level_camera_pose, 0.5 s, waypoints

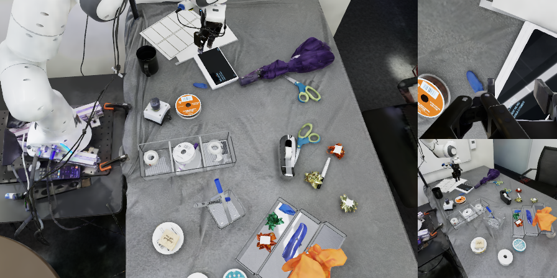R -14 956 892, -17 97 -17, 66 24 71, 51. Camera 1071, 0 89 45, 100 0 0
R496739473483597483566524571051

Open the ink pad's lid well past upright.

R520750477469594485585535540056
